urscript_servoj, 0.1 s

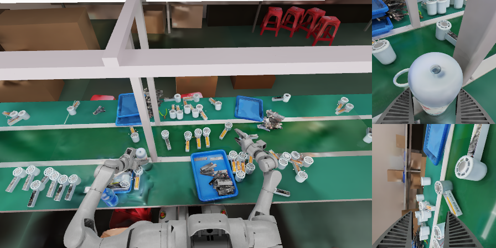R joints -65 -8 28 -106 117 -40 -54, 663 -301 153, 88 29 -38, -36 -12 -93, 64. L joints 84 70 -13 -111 -57 52 -20, 543 358 60, 59 -31 -74, -46 -89 0, 88. Camera -121 78 1242, 63 -2 -78, -2 -100 1
servoj([-1.1386, -0.1397, 0.4880, -1.8563, 2.0403, -0.6924, -0.9451]) # right
rq_move(119) # right
servoj([1.4614, 1.2282, -0.2248, -1.9370, -0.9909, 0.9008, -0.3471]) # left
rq_move(67) # left

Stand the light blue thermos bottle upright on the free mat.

rq_move(116) # right
servoj([1.4552, 1.2272, -0.2220, -1.9388, -0.9923, 0.9050, -0.3454]) # left
rq_move(79) # left
